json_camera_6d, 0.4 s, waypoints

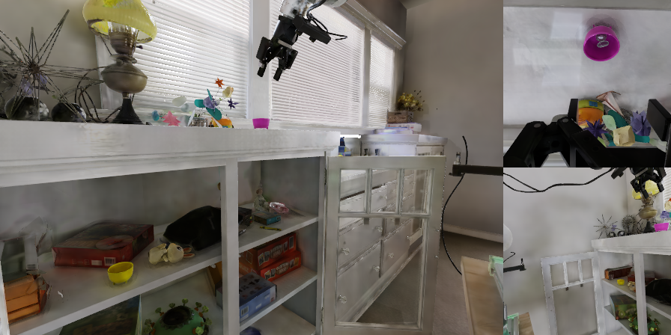R 54 -287 775, -36 80 49, -73 8 -68, 70. Camera -35, -1 -99 -11
{"arm": {"position": [0.054, -0.287, 0.775], "rotation": [0.578, 0.599, -0.555, -0.732, 0.080, -0.676], "gripper": 0.070}}

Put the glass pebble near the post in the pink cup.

{"done": true}
